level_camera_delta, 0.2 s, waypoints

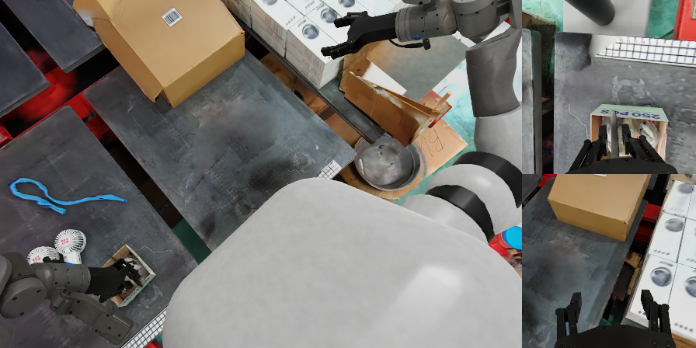R 151 565 499, -74 59 32, 40 0 92, 72. L -279 755 18, 33 94 3, -60 24 -76, 19. Camera 816, 0 95 33, 100 0 0

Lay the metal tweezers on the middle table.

L501506500500500500481
